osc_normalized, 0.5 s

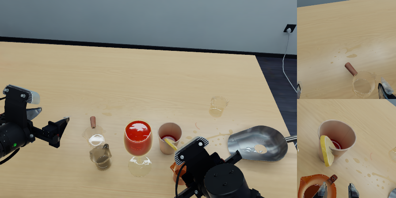R 211 -147 130, 80 31 -51, 52 -77 35, 26. L 267 222 193, 86 -26 -43, -28 -96 1, 87. Camera -30 -55 605, 68 6 -74, 9 -100 0

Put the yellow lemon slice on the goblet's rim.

[-0.029, 0.088, -0.030, -0.024, -0.070, 0.082, 0.41, 0.003, 0.002, -0.006, 0.000, 0.005, 0.003, -1.00]
